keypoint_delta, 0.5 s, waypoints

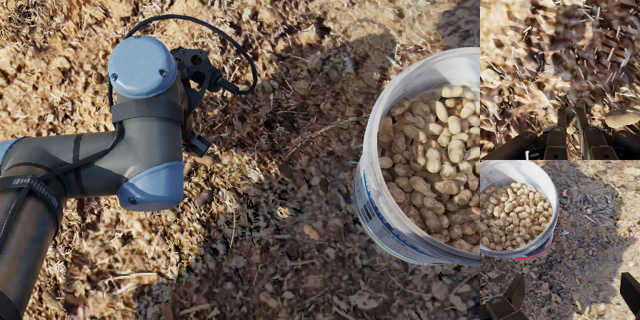R 395 500 6, 1 88 47, 100 -2 0, 88. L -140 942 281, 0 100 1, 83 0 -56, 12. Camera 953, -4 97 26, 100 4 0

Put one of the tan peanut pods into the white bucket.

L500460500497500502504500497
